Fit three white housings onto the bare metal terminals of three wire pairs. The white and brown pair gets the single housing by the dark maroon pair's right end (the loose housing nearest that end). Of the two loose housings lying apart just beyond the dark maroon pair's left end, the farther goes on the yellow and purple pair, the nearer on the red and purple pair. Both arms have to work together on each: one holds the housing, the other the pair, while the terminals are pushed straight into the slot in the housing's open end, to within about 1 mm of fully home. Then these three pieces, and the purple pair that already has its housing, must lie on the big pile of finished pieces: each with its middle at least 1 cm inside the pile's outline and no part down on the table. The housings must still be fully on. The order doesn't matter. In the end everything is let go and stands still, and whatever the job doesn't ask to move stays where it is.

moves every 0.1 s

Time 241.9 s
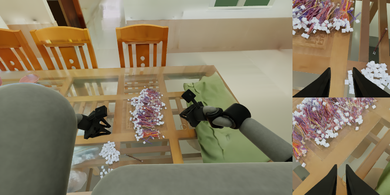C546 R540637352450571550571500571012e604586254 L459641333569571514520501402031e410548260

R501498501
R501498501
R501498501
R501498501
R500498500
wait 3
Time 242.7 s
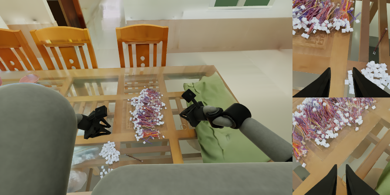C546 R540636352450571550571500571012e604586254 L459641333569571514520501402031e410548260

hold
hold
hold
hold
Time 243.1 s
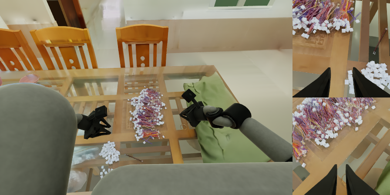C546 R540636352450571550571500571012e604586254 L459641333569571514520501402031e410548260

hold
hold
hold
hold
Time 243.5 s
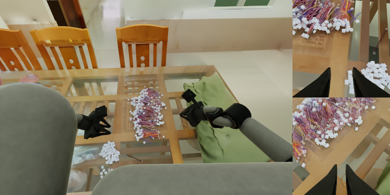C546 R540636352450571550571500571012e604586254 L459641333569571514520501402031e410548260

hold
hold
hold
hold
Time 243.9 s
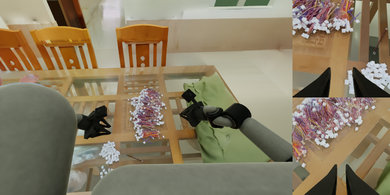C546 R540636352450571550571500571012e604586254 L459641333569571514520501402031e410548260

done
